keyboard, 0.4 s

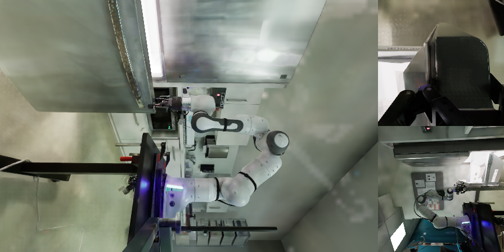R 29 206 -831, 1 100 -2, -52 2 86, 64. Camera 131, -11 0 -99, 0 -100 0

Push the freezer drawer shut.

> d6 r12 s15 z23
